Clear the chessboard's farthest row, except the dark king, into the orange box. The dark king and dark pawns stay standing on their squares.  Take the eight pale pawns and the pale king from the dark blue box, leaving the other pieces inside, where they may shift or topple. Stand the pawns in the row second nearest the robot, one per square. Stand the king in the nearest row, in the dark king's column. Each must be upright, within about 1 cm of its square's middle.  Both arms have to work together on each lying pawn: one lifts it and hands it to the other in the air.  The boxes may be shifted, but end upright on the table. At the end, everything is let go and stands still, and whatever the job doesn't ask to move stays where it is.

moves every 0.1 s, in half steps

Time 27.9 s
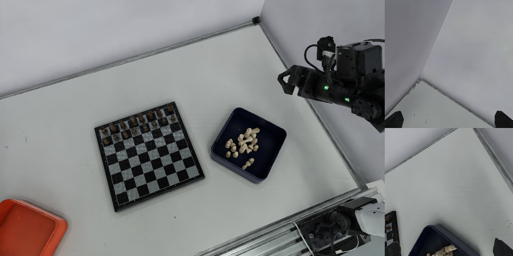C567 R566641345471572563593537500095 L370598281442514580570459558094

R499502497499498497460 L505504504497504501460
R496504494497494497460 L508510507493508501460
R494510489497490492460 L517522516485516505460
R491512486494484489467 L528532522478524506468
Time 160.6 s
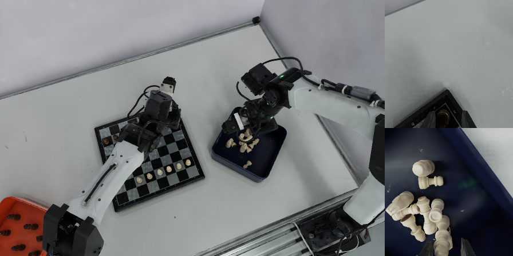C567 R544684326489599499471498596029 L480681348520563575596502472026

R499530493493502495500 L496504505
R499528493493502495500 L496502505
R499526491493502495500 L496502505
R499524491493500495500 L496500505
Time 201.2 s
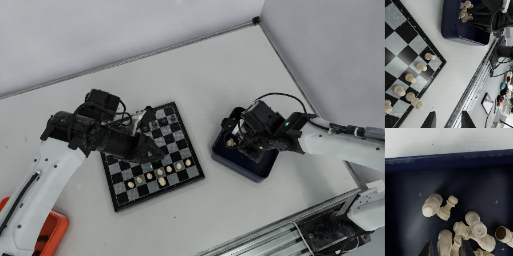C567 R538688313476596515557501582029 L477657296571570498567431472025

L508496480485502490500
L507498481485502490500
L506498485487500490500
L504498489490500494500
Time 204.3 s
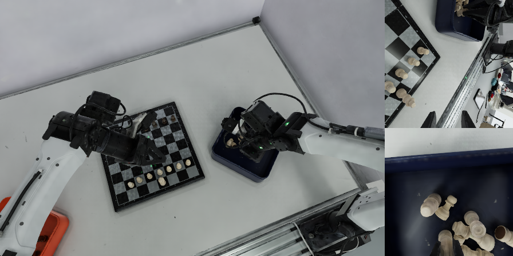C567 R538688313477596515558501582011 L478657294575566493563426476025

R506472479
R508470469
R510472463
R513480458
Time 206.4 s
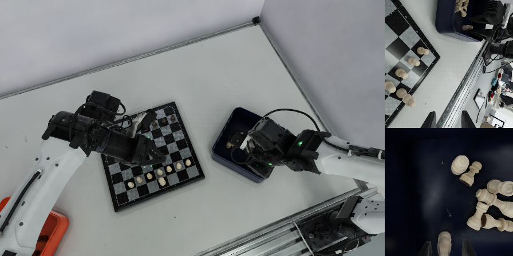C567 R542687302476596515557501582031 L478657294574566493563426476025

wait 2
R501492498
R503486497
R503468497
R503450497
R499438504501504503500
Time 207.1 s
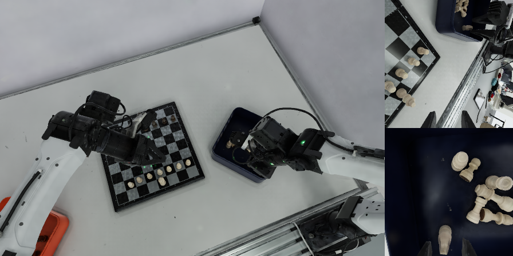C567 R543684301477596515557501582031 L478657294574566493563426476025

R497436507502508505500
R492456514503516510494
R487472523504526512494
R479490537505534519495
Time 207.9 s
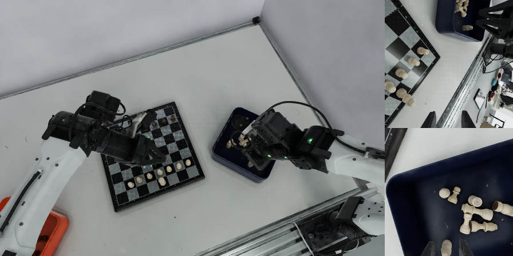C567 R538677308468591527574506567025 L478657294574566493563426476025

R483524532505528515500
R483520526504522512500
R487518523504518510500
R488520519503512508500
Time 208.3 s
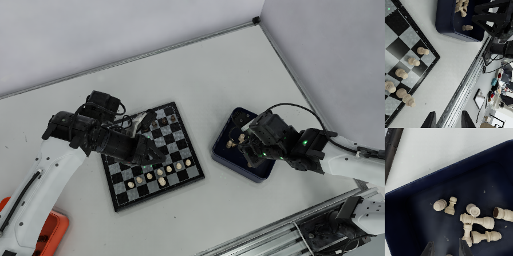C567 R536679311466589532580510560025 L478657294574566493563426476025

R489524517502510505500
R490526515502508505500
R492526514503508503500
R496520511503506503500
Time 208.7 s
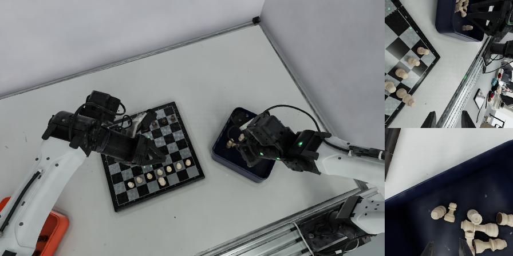C567 R535681313465588533582511557025 L478657294574566493563426476025

R496514509
R497510507
R498510506
R500512504
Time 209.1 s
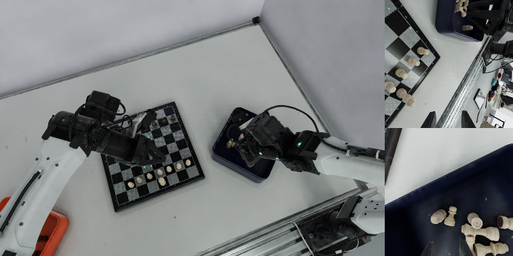C567 R534682314464587535582512556025 L478657294574566493563426476025

R501512503
R502508501
hold
hold
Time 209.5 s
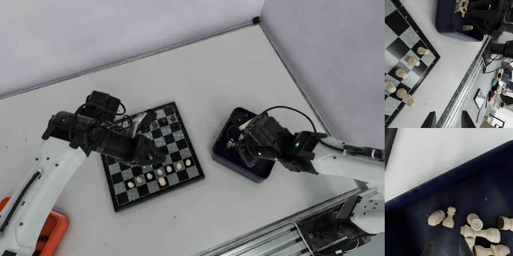C567 R534683314465587535582511556025 L478657294574566493563426476025

hold
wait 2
R498512499
R496524499
R491534501
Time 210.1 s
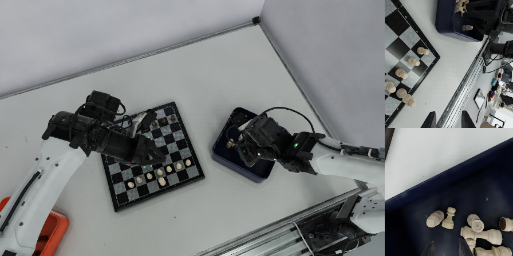C567 R534685314465587534583511555025 L478657294574566493563426476025

R488534504
R486520507
R486512509
R487508510
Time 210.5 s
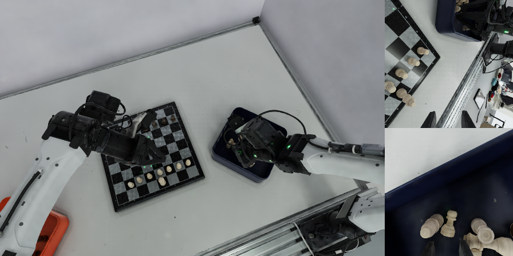C567 R533690314466588534583511555025 L478657294574566493563426476025

R488510508
R490512509
R490512509
R491510507
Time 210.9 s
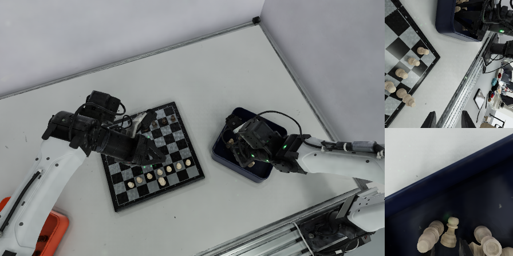C567 R532692315466587534583511555025 L478657294574566493563426476025

R491506507
R493500506
R493498506
R496496505
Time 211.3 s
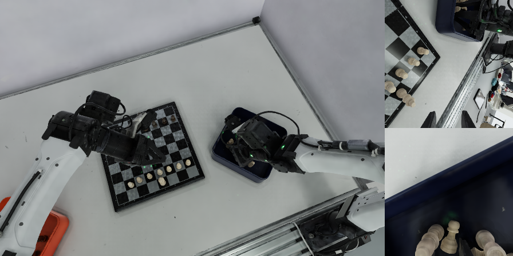C567 R532693315465587534582511555025 L478657294574566493563426476025

R497496503
R497496503
R497498503
R497498503
R497496503
R497498503
R497498503
R497498503
R497496503
R497496501
R497496503
R497496503
R497496501
R497496501
R497496501
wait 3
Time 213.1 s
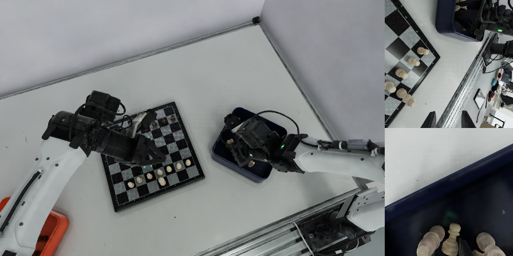C567 R531692316465587535582511556025 L478657294574566493563426476025

hold
hold
R502500501498500499475
R500500500498500499475
R501500498498500499486
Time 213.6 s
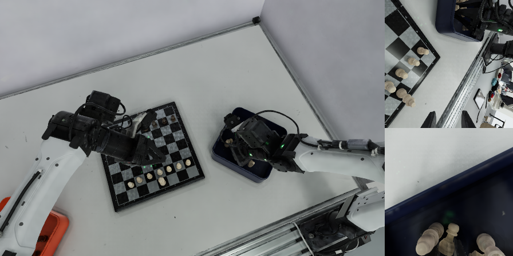C567 R531692316464587535582511556015 L478657294574566493563426476025

R503502497498500499486
R505504498499500497486
R503498497
R503490497
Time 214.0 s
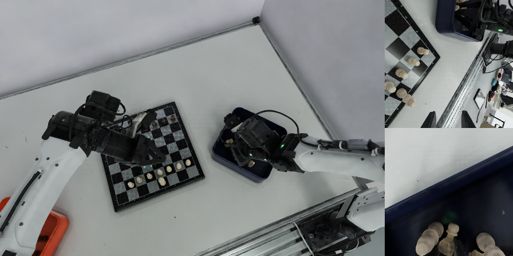C567 R531692316465587534582511555015 L478657294574566493563426476025

R503472499
R500454500
R498432499
R496414500
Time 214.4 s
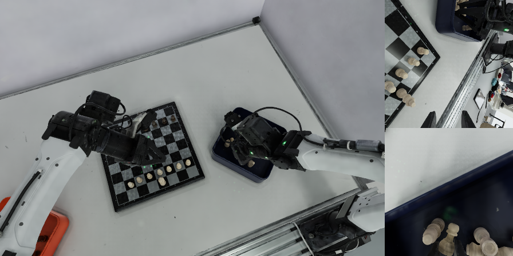C567 R531687316466588534583511555015 L478657294574566493563426476025

R484412491507496509490
R476420480512494513490
R458436466518490520490
R443442460523490524490
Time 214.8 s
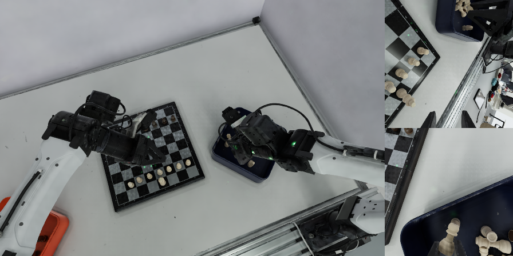C567 R525675313458583537579513560015 L478657294574566493563426476025

R449458471521494523490
R446466472524494527490
R441468474527496530490
R444468478525496529490
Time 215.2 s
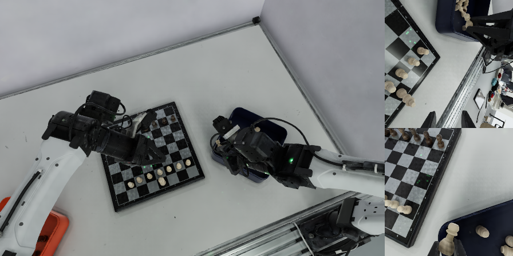C567 R516672307448575541573514567015 L478657294574566493563426476025

R432460475527496535490
R426460479528496537490
R438470482525498534490
R434476476526496532490
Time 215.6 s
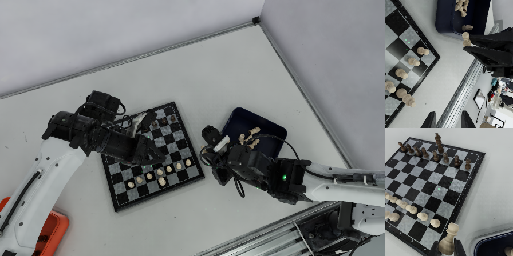C567 R505667302436562546567516572015 L478657294574566493563426476025

R432474475527496535490
R439470480524496531490
R440470478523496533490
R446468483524496531490
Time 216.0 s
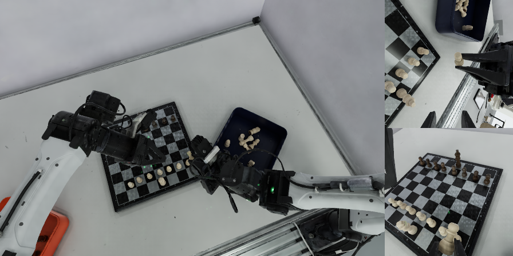C567 R495665297428550548563517576015 L478657294574566493563426476025

R447470481525496529490
R465476486521496523490
R470472490520498521490
R474470494518498520490
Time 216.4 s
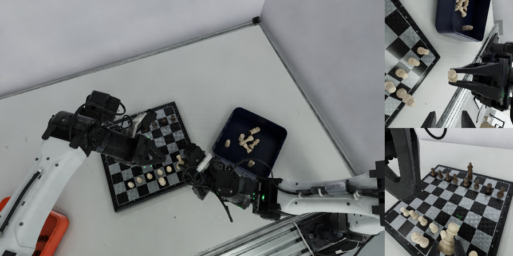C567 R489664295423540549559516579015 L478657294574566493563426476025

R474476490516498519490
R477480489515498517490
R478478491513498516490
R481478493511498515490
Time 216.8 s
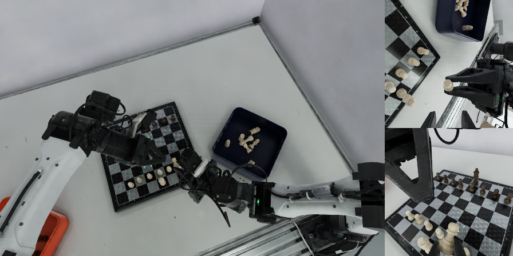C567 R486664293420535549557515581015 L478657294574566493563426476025

R481482494509500514490
R481486494510500513490
R483486495508500512490
R486480497508500512490
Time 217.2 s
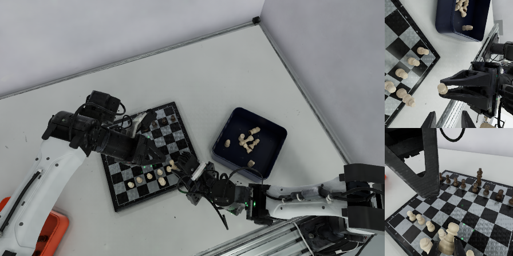C567 R484666292420533549556515581015 L478657294574566493563426476025

R489474500508500512490
R491472501506500511490
R492476499507500509490
R494478500505500509490
